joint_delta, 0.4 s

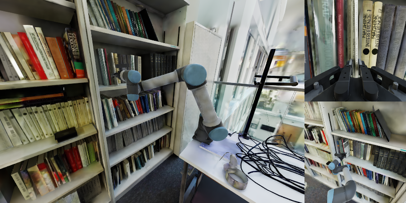R joints -140 -62 80 -197 -134 -4, 606 449 528, 100 -9 -2, -8 -99 9, 11. Camera -204 871 589, 65 -69 -31, -72 -69 2

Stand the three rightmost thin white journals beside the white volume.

R507489513489489495517
